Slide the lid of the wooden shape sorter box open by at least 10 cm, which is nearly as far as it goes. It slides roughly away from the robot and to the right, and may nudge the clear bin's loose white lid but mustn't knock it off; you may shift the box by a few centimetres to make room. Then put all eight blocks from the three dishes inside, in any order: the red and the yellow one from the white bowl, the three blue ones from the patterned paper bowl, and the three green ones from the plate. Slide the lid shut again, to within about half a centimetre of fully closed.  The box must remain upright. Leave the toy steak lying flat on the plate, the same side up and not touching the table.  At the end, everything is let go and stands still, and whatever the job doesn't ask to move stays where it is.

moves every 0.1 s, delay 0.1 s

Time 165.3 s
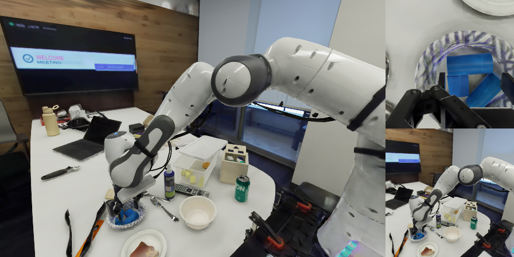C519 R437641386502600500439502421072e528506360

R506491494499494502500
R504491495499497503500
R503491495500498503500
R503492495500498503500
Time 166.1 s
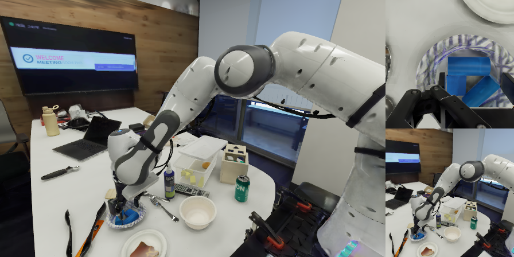C519 R438638385500600500444500417072e529502362

R502503499
R499502500
R498502501
R498501502
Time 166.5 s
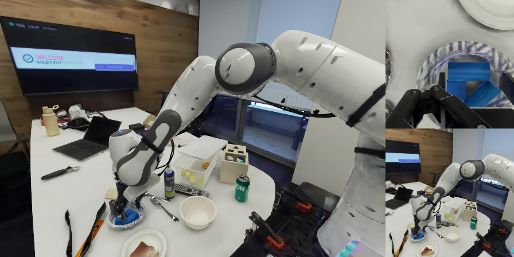C519 R439639384500600499443500418072e530501363

R498501502
R498501502
R498501502
R498501502
R498501502
R498501502
R498504503500500500506
R498508505500500500506
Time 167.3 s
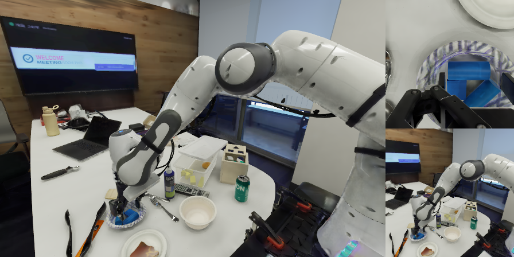C519 R439639384500600500443500418073e530501363

R498512504
R499516504
R499516503
R499516502
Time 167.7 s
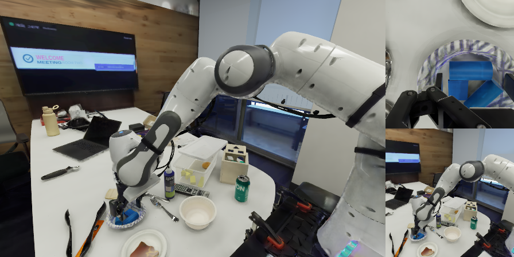C519 R439641385500600499442500418078e529503363

R498515502
R498515502
R498514502
R498512502
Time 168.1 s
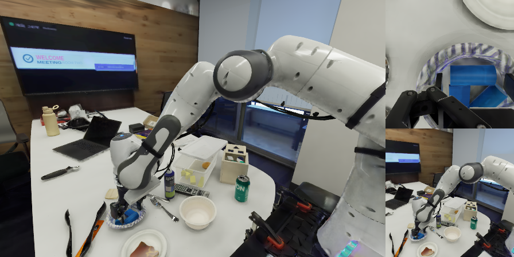C519 R440643385500600499442500418078e529505363

R497509502
R497507502
R497505502
R498505502
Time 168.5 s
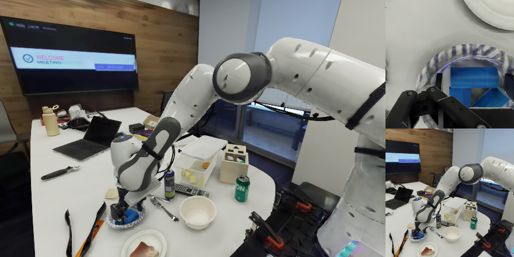C519 R440644385500600499442499419078e529506363

R498505502
R498505501
R498504501
R499502500
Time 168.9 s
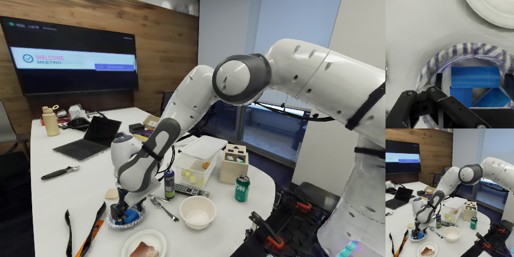C519 R439646385500600499442499419078e529506363

hold
hold
hold
hold
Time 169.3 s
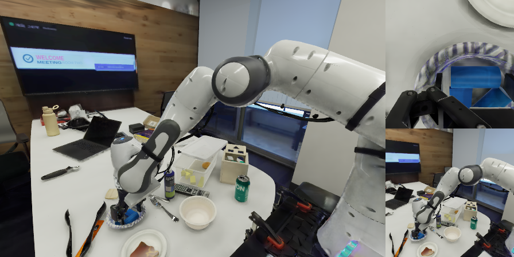C519 R439646385500600500443500418078e529507363

hold
hold
R500499500500500499460
R500499500500501499460
R500499499500501499460
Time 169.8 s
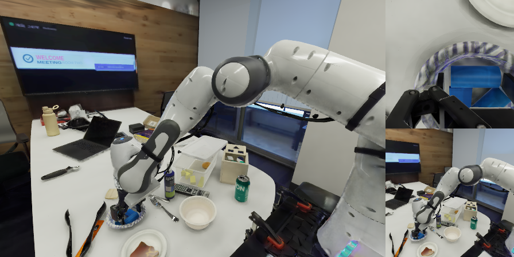C519 R439646386500600500443500418062e528507363

R501500499500501499460
R502500499500501499460
R502500499500501499460
R502500499499501499460
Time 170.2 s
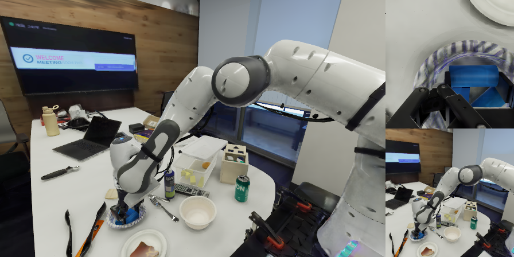C519 R439646386500600500443500418059e528507362

R502500499
R502500499
hold
hold
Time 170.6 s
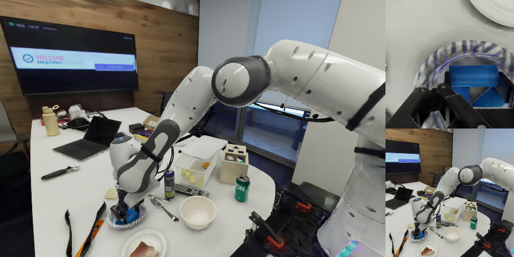C519 R439646386500600500443500418059e528507362

R500489499
R500477499
R502455500500503500490
R505435501500506500490
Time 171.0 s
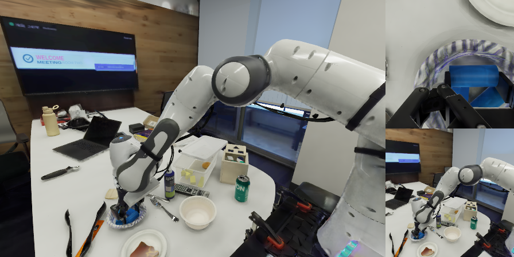C519 R438641387500600500441500419059e529502362

R516422505500509500490
R529417508499511500490
R544422516499512499490
R543446512499509499490
